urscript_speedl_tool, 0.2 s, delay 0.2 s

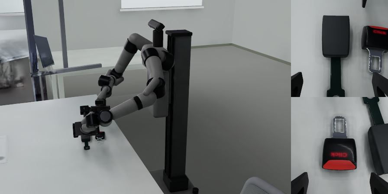R -238 763 1675, 3 74 -67, -100 -1 -5, 67. L -289 747 1536, -14 65 75, 98 -2 20, 76. Base. Camera 825, 0 34 94, 100 0 0

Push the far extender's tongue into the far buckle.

speedl(in_tool([-0.017, 0.004, 0.089, -0.02, -0.04, 0.01]), a=5) # right
rq_move(66) # right
speedl(in_tool([0.000, 0.000, 0.000, 0.00, 0.00, 0.00]), a=5) # left
rq_move(39) # left
set_base([0.000, 0.000, 0.00])
